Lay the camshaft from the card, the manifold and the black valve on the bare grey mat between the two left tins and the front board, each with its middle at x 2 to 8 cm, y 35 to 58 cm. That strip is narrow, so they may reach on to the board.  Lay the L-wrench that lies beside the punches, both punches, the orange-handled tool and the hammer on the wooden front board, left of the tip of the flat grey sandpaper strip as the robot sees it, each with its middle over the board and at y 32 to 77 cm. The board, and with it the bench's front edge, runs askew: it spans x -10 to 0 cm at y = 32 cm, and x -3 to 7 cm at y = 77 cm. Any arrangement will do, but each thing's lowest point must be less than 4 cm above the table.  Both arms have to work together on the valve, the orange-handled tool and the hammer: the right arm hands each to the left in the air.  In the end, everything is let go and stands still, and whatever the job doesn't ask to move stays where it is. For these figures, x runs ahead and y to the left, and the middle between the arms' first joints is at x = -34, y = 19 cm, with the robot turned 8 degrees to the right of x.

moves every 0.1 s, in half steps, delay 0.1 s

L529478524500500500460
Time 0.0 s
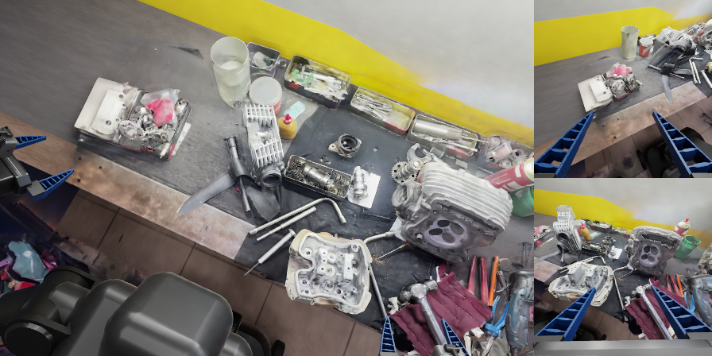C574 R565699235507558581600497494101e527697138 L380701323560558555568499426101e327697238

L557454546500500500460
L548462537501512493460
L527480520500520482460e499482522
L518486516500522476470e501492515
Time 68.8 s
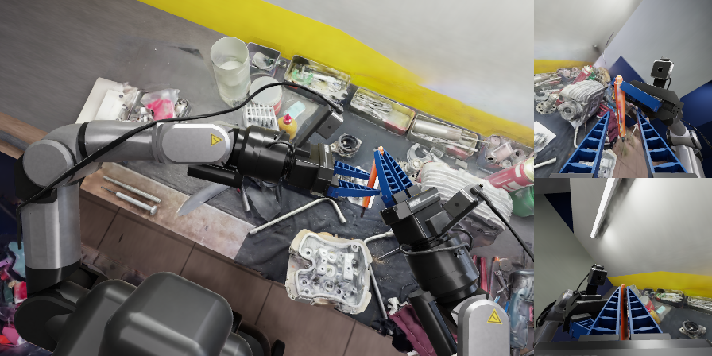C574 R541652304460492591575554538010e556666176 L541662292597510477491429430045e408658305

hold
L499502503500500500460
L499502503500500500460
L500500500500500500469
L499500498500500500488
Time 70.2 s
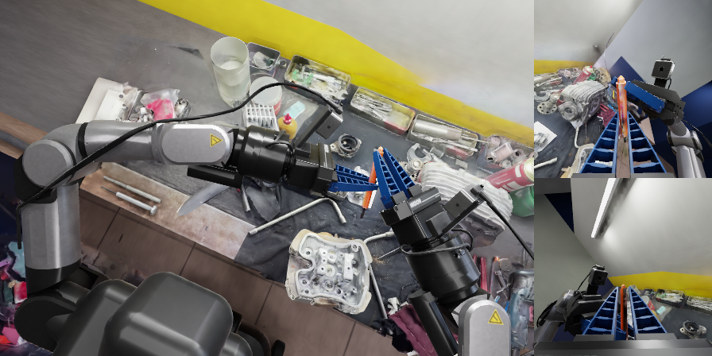C574 R542652304460491591575554538038e556666176 L541662293597510478491429430012e408658305

R500502500498500501507
hold
hold
hold
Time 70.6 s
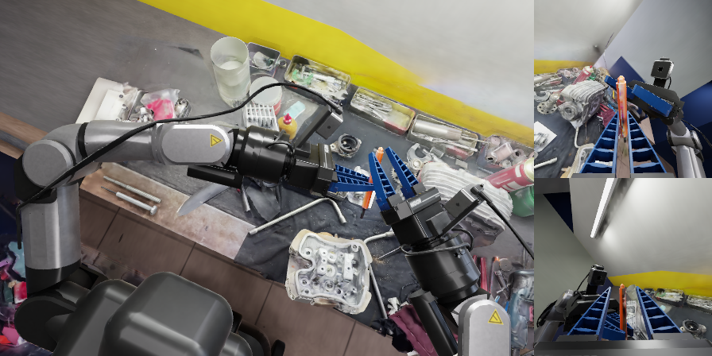C574 R541652304460492591575554538045e556666176 L541662293597510478491429430012e408658305

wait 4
L496500506503500501490e496500502
L481506525513500500490e482500504
L457510549529500500490e461502507
L434524575540498501490e443504509
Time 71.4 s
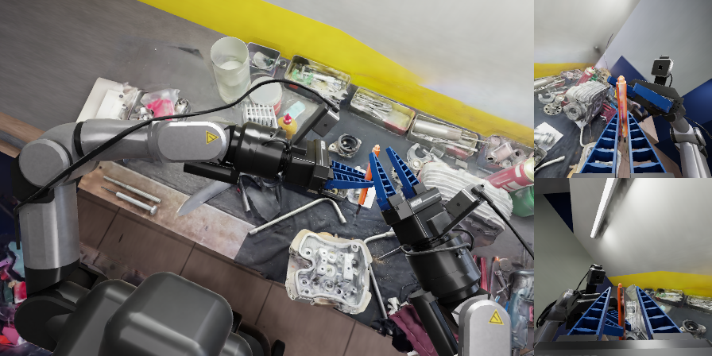C574 R542652304460492591575554538045e556666176 L537663297597512478491437423012e403658305

L412538594553498504490e424506507
L386554611561498511490e410508502
L362570624566496518490e399510497
L337586634569496525490e389512486
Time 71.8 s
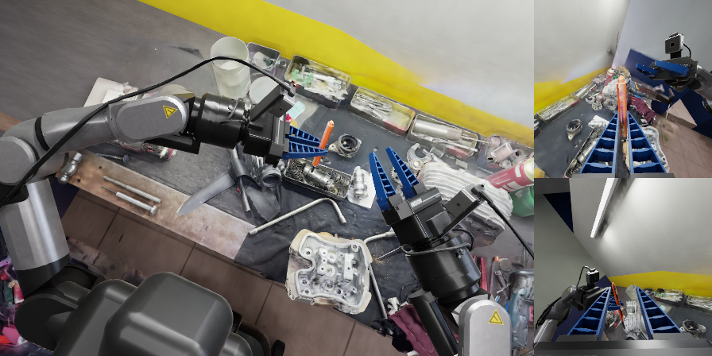C574 R542652304460492591575554538045e556666176 L514673319596527488494477403012e386660305

L310602636572498535490e386514474
L282612633569498543490e383514462
L254616622562496553490e385514448
L233618603553496561490e391514436
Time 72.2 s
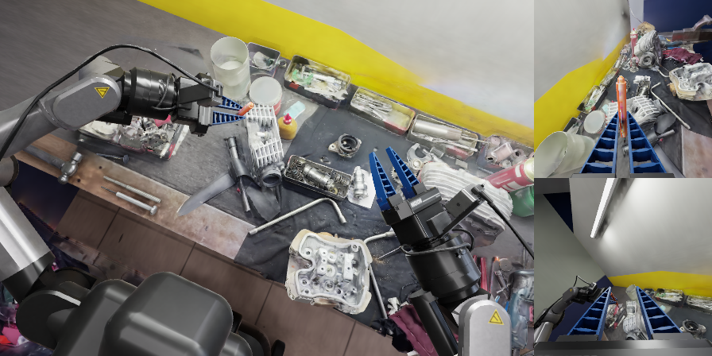C574 R542652304460492591575554538045e556666176 L469696346582556510494527404012e363662298

L218610577544498566490e402512427
L210598550533498566490e412510420
L211586520522498567490e425508416
L225570492512498563490e439506416
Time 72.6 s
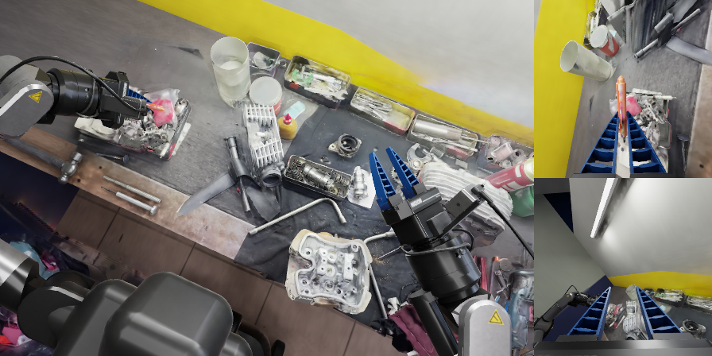C574 R542652304460492591575554538045e556666176 L409717358546584530475544414012e345664283

L252552470505498557490e450504422
L285536457499496549490e462502429
L329522452496496539490e474502439
L377514458496498529490e483500455
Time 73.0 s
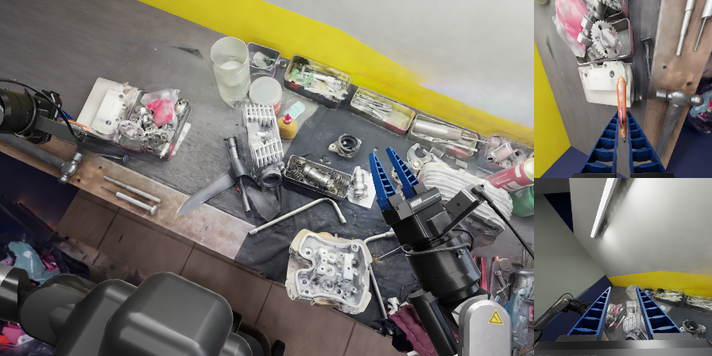C574 R542652304460492591575554538045e556666176 L363725350512594531462533414012e336665269

L429508471497500517490e491500476
L473504489499500507490e496500491
L495502498
hold
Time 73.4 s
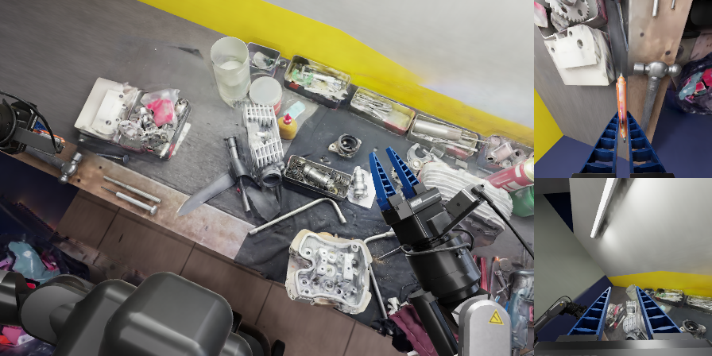C574 R542652304460492591575554538045e556666176 L354726347505595530460529413012e334665264

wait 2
L497514504e502502504
L490548511e502504508
L479586516e501508513
L468606511e502510514
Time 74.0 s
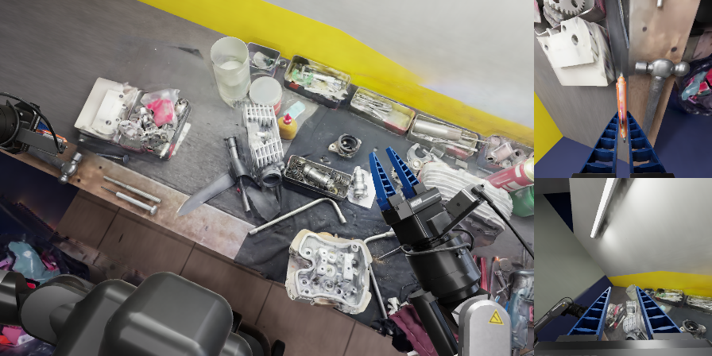C574 R542652304460492591575554538045e556666176 L353735350506595531459530414012e334666265

L462600504e501508513
L471568498e500506509
L487530495e500504504
L497506499
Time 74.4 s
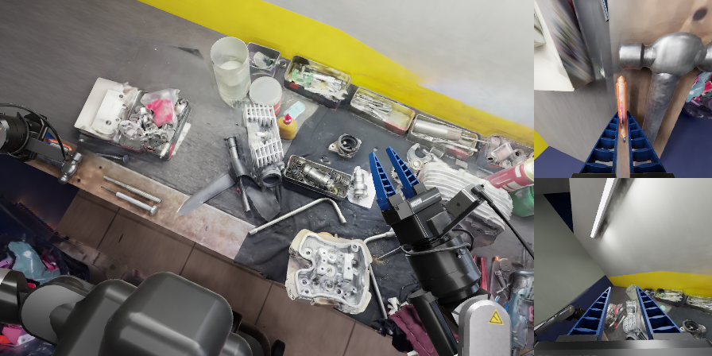C574 R542652304460492591575554538045e556666176 L347749350505596529460529413012e334667266

hold
hold
hold
R500500500500500500477 L501500502500500500514
R500500500500500500477 L501500502500500500511
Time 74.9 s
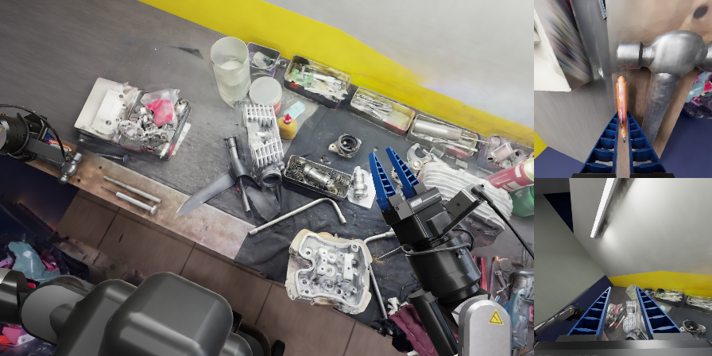C574 R542652304460492591575554538035e556666176 L347749350505595529459529413014e334667266

R500500500500500500487 L500500500500500500508
hold
hold
hold
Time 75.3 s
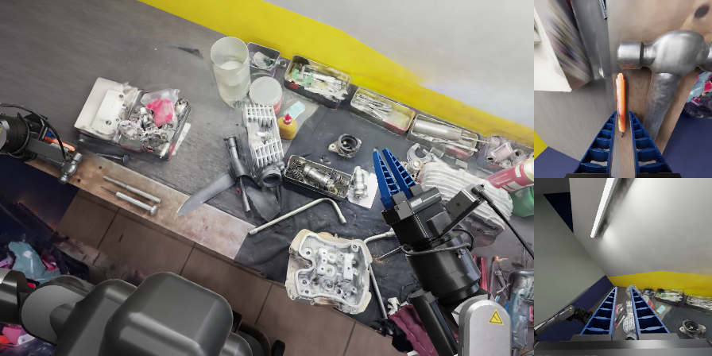C574 R542652304460492591575554538023e556666176 L347749350505595529459529413022e334667266

hold
hold
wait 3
L502454504
L503408505
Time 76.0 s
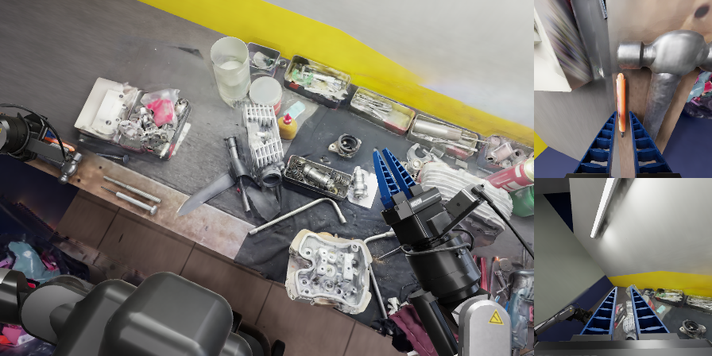C574 R542652304460492591575554538022e556666176 L347747349504596528459527413022e334667266

L507398514510504493500
L507414510518506487500
L504422503519506484500
L508424503519508484500
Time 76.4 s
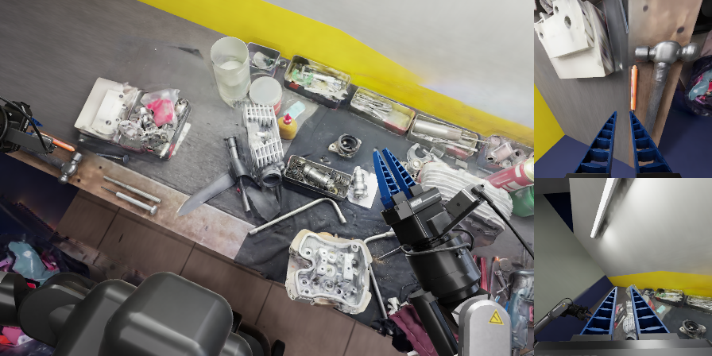C574 R542652304460492591575554538022e556666176 L348728351513592537458539418022e332667262

L504454505512504492500
L501484502
hold
hold
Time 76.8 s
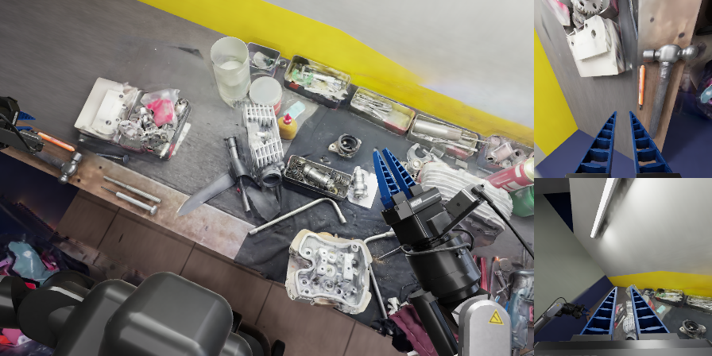C574 R542652304460492591575554538022e556666177 L349722351517590541458544421022e331668258

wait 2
R493508503500498496500e503500505
R475526512500490482500e508500521
R447554525501478464500e514500544
R427584532500468449500e517498565
R411612531500458438500e517498583
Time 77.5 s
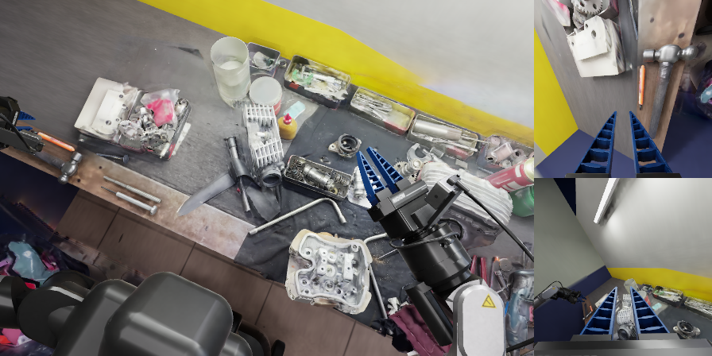C574 R532663308447503584580534549022e558666185 L349722351517590541458544421022e331668258

R401636524500448429500e512496596
R402658513499438423500e504494608
R412674497499430419500e494492615
R433678479499424419500e481490615
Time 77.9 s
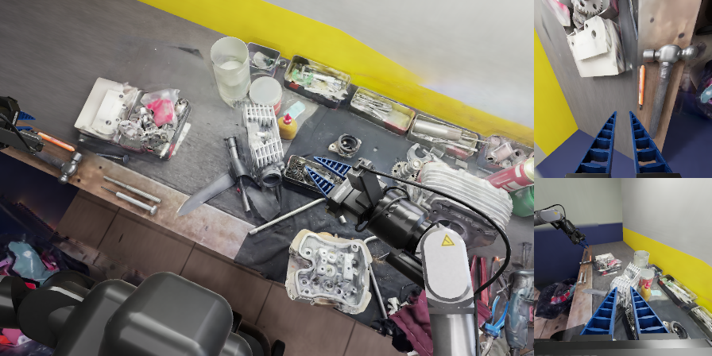C574 R513695310427541555557491582022e558665205 L349722351517590541458544421022e331668258

R459672464497420422500e472490610
R487656458492422426500e463490606
R512632455491426434500e457490593
R529602458489432443500e456490580
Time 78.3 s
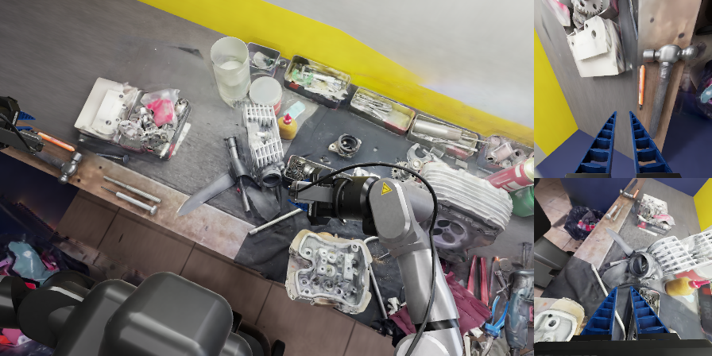C574 R509729301442580512493480598022e552663226 L349722351517590541458544421022e331668258

R537574465489444452500e460492565
R534548478490460465500e468494546
R521524488493476481500e480496527
R509508496498492492500e492498511
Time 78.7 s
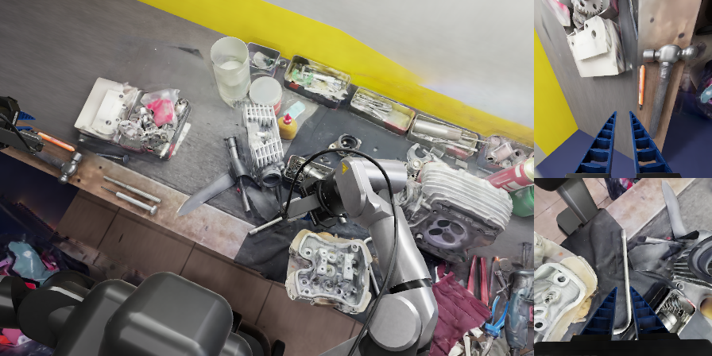C574 R516740295463593491460493591022e546662236 L349722351517590541458544421022e331668258

hold
hold
hold
hold
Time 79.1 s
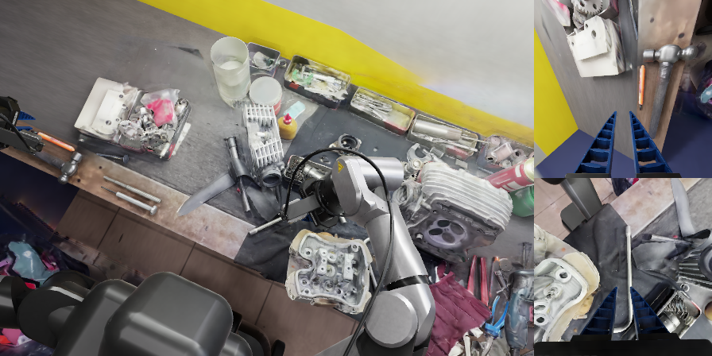C574 R516740295465593491459493591022e545663238 L349722351517590541458544421022e331668258

R501520513499500503500e496514515
R503560530498498505500e489542538
R502574528496500506500e487552544
R499544512e493530523
R499512503
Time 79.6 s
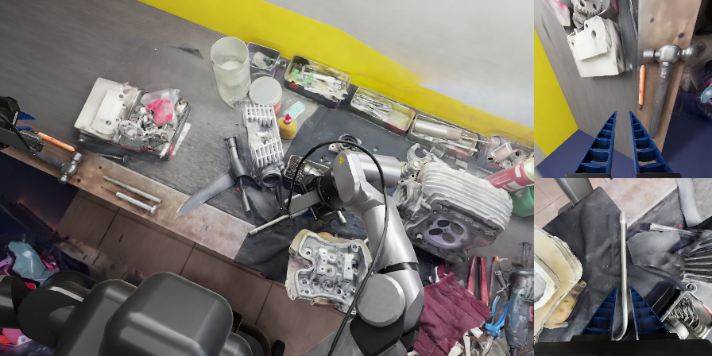C574 R517750299462592490459493591022e544668242 L349722351517590541458544421022e331668258

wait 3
R500504500
R500504500
R500502500500500500478
R499502498500500500478
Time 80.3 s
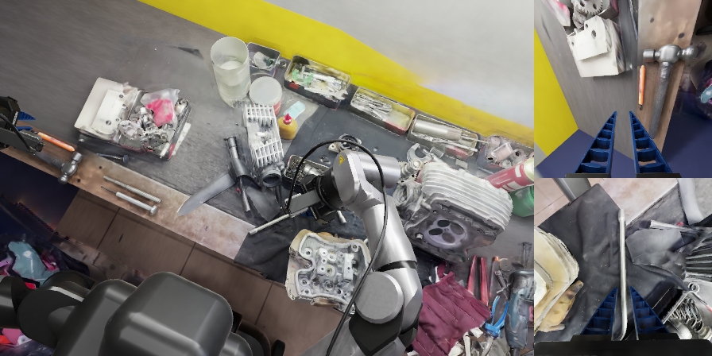C574 R517750300462592490459493591010e544669243 L349722351517590541458544421022e331668258

R499502498500500500491
R500502500500498500493
R500502500500498500492
R500502500500500500492
